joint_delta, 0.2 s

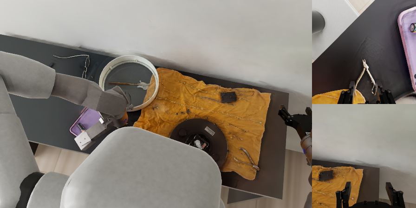R joints -23 29 24 -124 23 49 18, 426 -353 179, 81 14 -57, 16 -99 0, 70. L joints -86 43 126 -113 58 -42 -40, 269 167 13, 0 0 -100, 64 77 0, 44. Camera 19 -18 1023, 35 9 -93, 25 -97 0

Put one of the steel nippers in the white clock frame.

L463517493469458478473456
